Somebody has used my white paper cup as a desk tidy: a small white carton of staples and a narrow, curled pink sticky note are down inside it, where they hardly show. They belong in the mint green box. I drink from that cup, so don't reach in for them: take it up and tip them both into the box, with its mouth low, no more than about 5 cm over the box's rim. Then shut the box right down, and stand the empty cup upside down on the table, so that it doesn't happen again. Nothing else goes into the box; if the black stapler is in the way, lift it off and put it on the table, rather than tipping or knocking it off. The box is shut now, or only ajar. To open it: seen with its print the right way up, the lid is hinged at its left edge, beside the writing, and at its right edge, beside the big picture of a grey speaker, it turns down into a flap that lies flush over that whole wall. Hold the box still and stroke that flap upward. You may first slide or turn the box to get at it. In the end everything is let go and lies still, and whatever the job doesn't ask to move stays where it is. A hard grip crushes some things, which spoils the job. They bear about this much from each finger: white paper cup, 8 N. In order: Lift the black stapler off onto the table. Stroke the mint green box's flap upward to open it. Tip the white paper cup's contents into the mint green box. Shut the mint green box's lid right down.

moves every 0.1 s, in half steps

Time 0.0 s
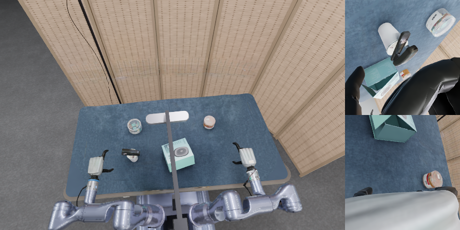C557 R589790363440565547500442581103e620728286 L397791352551565556472451582103e383722273

L511502513493502504495
L523504524487504511495
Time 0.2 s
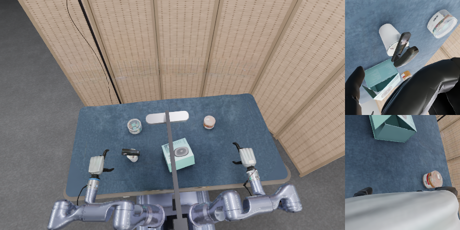C557 R589790363440565547500442581103e620728286 L397791353550567555473452583102e383721274

L540504537480508515489
L548506543475510519491
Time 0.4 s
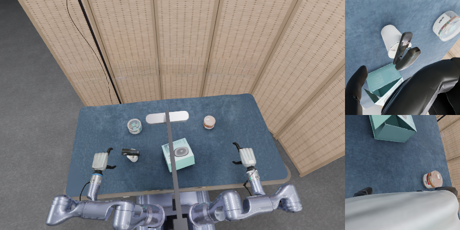C557 R589790363440565547500442581103e620728286 L402792358546576546480458589092e383714279

L559508546471514522486
L563512545470516525489
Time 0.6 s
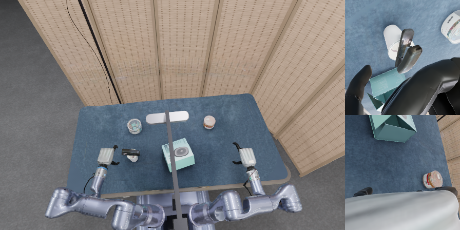C557 R589790363440565547500442581103e620728286 L408793363541584536488466593082e385708285

L567512543470518525485
L564514542470518523490
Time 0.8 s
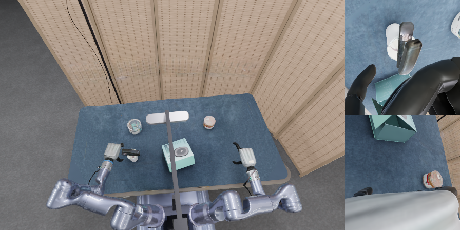C557 R589790363440565547500442581103e620728286 L413794366536590527495473596073e388703290

L556514536473516520500
L548512531478514516500
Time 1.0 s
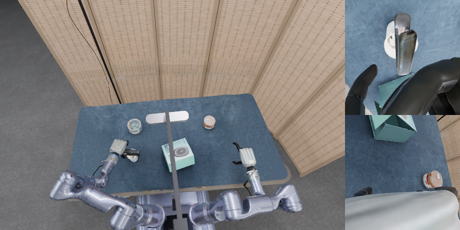C557 R589790363440565547500442581103e620728286 L420796371528595513505485599069e393698298

L532510521485508511500
L520506515490506508500
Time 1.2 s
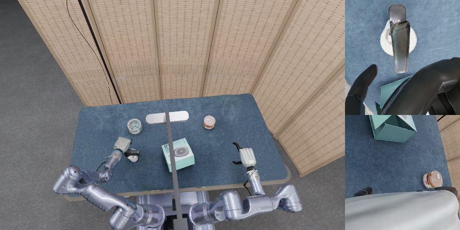C557 R589790363440565547500442581103e620728286 L424797373525596508508490599069e396696302

L506504504493502504500
hold
